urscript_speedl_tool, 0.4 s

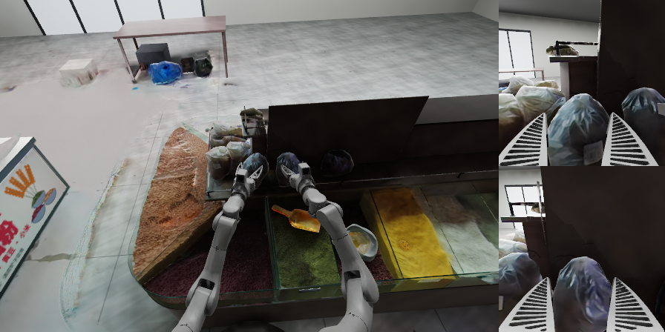R 193 920 904, -15 28 95, 99 0 16, 98. L -18 926 906, 24 17 96, 97 -1 -24, 98. Camera 1379, -2 71 70, 100 3 0

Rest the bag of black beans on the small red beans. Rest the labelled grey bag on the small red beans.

speedl(in_tool([0.007, 0.000, 0.022, 0.00, 0.00, 0.00]), a=5) # right
rq_move(43) # right
speedl(in_tool([-0.001, 0.001, 0.000, 0.00, 0.00, 0.02]), a=5) # left
rq_move(42) # left
